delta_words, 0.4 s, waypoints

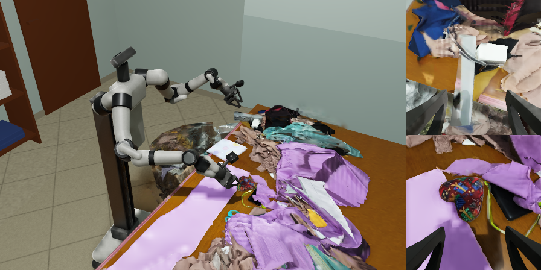R 134 1111 1275, 65 66 39, 52 0 -86, 65. L 213 1079 1900, 71 68 -18, -24 -1 -97, 61. Camera 1207, 0 56 83, 100 0 0

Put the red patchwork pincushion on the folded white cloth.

R right 13 down 20 away 12 tipaway 0 open 2 L right 14 down 22 away 2 tipaway 1 ccw 1 open 1
